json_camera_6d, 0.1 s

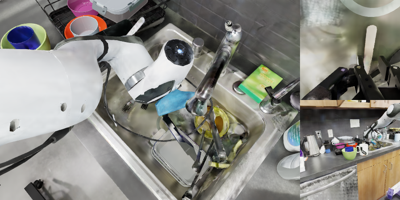R 40 -21 755, -7 26 96, -95 28 -14, 30. Camera 560, 0 -45 -89
{"arm": {"position": [0.040, -0.021, 0.755], "rotation": [0.310, 0.923, -0.229, -0.948, 0.284, -0.142], "gripper": 0.030}}

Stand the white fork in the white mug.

{"arm": {"position": [0.040, -0.021, 0.761], "rotation": [0.310, 0.922, -0.232, -0.949, 0.284, -0.141], "gripper": 0.030}}
